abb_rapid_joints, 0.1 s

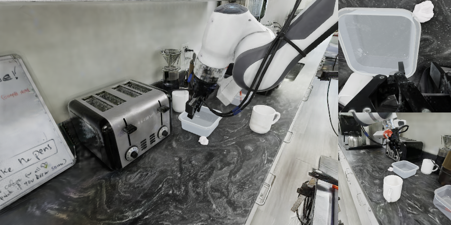R joints -2 11 6 -130 -25 157 22, 604 37 111, 30 -13 -94, -2 99 -14, 44. Camera 321 519 447, 55 -66 -52, -78 -63 -3
MoveAbsJ [-1.6,11.2,5.9,-130.2,-25.2,157.0,21.8], vmax, fine, tool0;
g_MoveTo 43.8;

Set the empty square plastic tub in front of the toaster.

MoveAbsJ [-1.8,17.0,5.4,-127.6,-25.9,158.1,21.0], vmax, fine, tool0;
g_MoveTo 44.3;
